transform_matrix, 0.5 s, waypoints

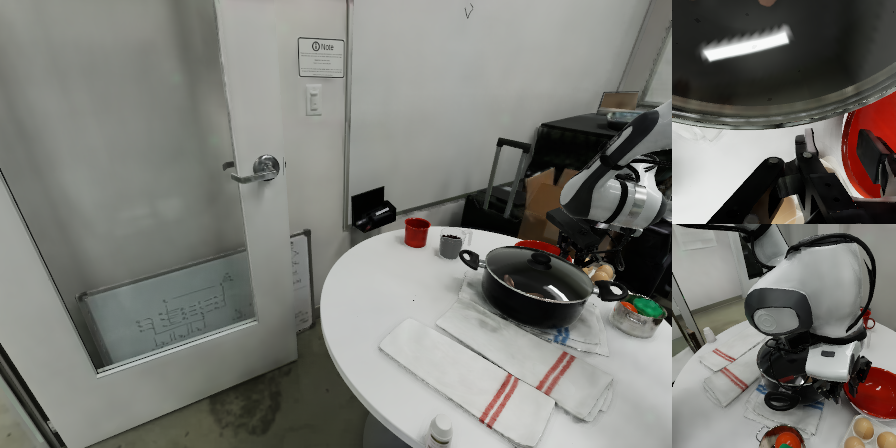R 578 -290 71, 17 -8 -98, 89 -42 19, 34. Camera 345 714 602, 71 -53 -46, -59 -81 1
matrix: 0.424 0.890 0.168 0.578 0.906 -0.417 -0.077 -0.290 0.002 0.185 -0.983 0.071; gripper: 0.034

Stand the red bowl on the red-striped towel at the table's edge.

matrix: 0.428 0.884 0.188 0.589 0.904 -0.418 -0.090 -0.299 -0.001 0.209 -0.978 0.051
